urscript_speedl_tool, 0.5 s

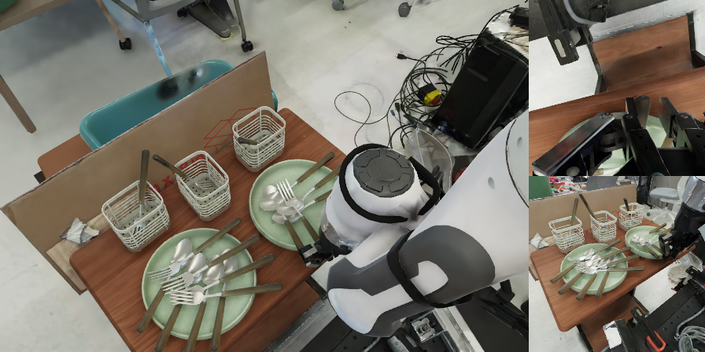R 116 763 328, -6 99 12, -90 0 -44, 27. Camera 822, 0 84 55, 100 0 0

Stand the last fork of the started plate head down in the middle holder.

speedl(in_tool([0.002, -0.001, 0.010, 0.00, -0.01, 0.01]), a=5)
rq_move(176)
